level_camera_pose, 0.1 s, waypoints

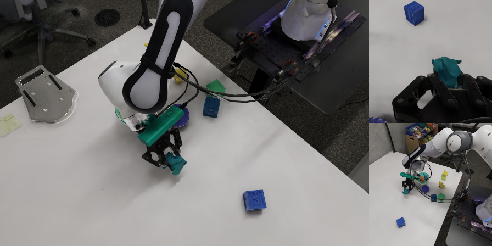R -36 745 229, 48 72 -50, -68 -5 -73, 40. Camera 826, -1 90 44, 100 1 0
R491686307548572450432495427040

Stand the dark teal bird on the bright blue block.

R491685307547572450431494427000
